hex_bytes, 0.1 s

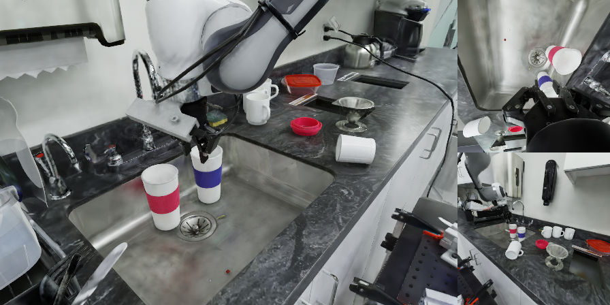R -84 328 587, 1 96 27, -85 -13 51, 40. Camera 410, -1 49 87, 100 2 0

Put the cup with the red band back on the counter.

83D8408198077D57CD86D
